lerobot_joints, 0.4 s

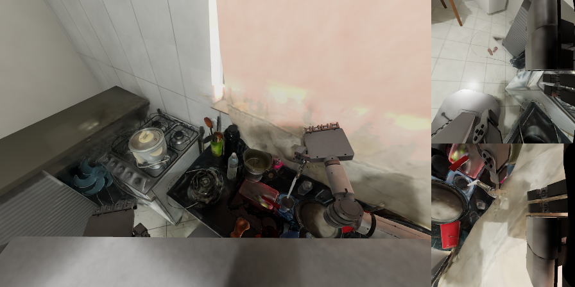R joints 112 -60 25 95 -65 -68 -102, 439 -411 380, 12 -32 -94, -59 74 -32, 71, tips -105 -35 153, -140 -108 148, -121 -131 145, -51 -80 42, -34 -101 42. L joints -29 -87 -43 131 118 -57 106, 139 325 270, -21 12 -97, 51 86 0, 129, tips -106 23 157, -177 161 136, -153 183 138, -46 83 41, -29 103 40. Torso joints 142. Base. Camera 36 1 915, 66 1 -76, 1 -100 -1
{"right_j1.pos": 112.2, "right_j2.pos": -60.3, "right_j3.pos": 24.5, "right_j4.pos": 95.0, "right_j5.pos": -65.1, "right_j6.pos": -68.5, "right_j7.pos": -101.6, "right_grip.pos": 44, "right_thumb_x.pos": -105.4, "right_thumb_y.pos": -35.5, "right_thumb_z.pos": 152.6, "right_index_x.pos": -139.5, "right_index_y.pos": -107.7, "right_index_z.pos": 148.4, "right_middle_x.pos": -120.8, "right_middle_y.pos": -130.6, "right_middle_z.pos": 145.0, "right_ring_x.pos": -51.5, "right_ring_y.pos": -80.1, "right_ring_z.pos": 41.8, "right_little_x.pos": -34.4, "right_little_y.pos": -100.9, "right_little_z.pos": 42.0, "left_j1.pos": -28.9, "left_j2.pos": -86.9, "left_j3.pos": -42.7, "left_j4.pos": 130.6, "left_j5.pos": 118.1, "left_j6.pos": -57.5, "left_j7.pos": 106.1, "left_grip.pos": 77, "left_thumb_x.pos": -106.0, "left_thumb_y.pos": 23.1, "left_thumb_z.pos": 157.4, "left_index_x.pos": -176.6, "left_index_y.pos": 160.8, "left_index_z.pos": 136.0, "left_middle_x.pos": -153.3, "left_middle_y.pos": 182.8, "left_middle_z.pos": 137.7, "left_ring_x.pos": -46.4, "left_ring_y.pos": 83.3, "left_ring_z.pos": 40.9, "left_little_x.pos": -28.5, "left_little_y.pos": 103.4, "left_little_z.pos": 40.1, "t1.pos": 141.5, "forward.pos": 0.0, "left.pos": 0.0, "turn_left.pos": 0.0}

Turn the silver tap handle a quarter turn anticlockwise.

{"right_j1.pos": 111.1, "right_j2.pos": -68.5, "right_j3.pos": 24.0, "right_j4.pos": 93.0, "right_j5.pos": -65.4, "right_j6.pos": -79.7, "right_j7.pos": -107.2, "right_grip.pos": 41, "right_thumb_x.pos": -105.4, "right_thumb_y.pos": -35.2, "right_thumb_z.pos": 152.7, "right_index_x.pos": -138.0, "right_index_y.pos": -106.3, "right_index_z.pos": 148.4, "right_middle_x.pos": -119.5, "right_middle_y.pos": -129.7, "right_middle_z.pos": 147.1, "right_ring_x.pos": -51.8, "right_ring_y.pos": -80.3, "right_ring_z.pos": 41.1, "right_little_x.pos": -34.5, "right_little_y.pos": -100.9, "right_little_z.pos": 41.8, "left_j1.pos": -28.9, "left_j2.pos": -86.9, "left_j3.pos": -42.7, "left_j4.pos": 130.6, "left_j5.pos": 118.1, "left_j6.pos": -57.5, "left_j7.pos": 106.1, "left_grip.pos": 76, "left_thumb_x.pos": -105.8, "left_thumb_y.pos": 23.6, "left_thumb_z.pos": 157.2, "left_index_x.pos": -176.3, "left_index_y.pos": 160.5, "left_index_z.pos": 136.0, "left_middle_x.pos": -152.9, "left_middle_y.pos": 182.3, "left_middle_z.pos": 138.0, "left_ring_x.pos": -46.7, "left_ring_y.pos": 83.5, "left_ring_z.pos": 40.3, "left_little_x.pos": -28.6, "left_little_y.pos": 103.4, "left_little_z.pos": 40.2, "t1.pos": 141.5, "forward.pos": 0.0, "left.pos": 0.0, "turn_left.pos": 0.0}
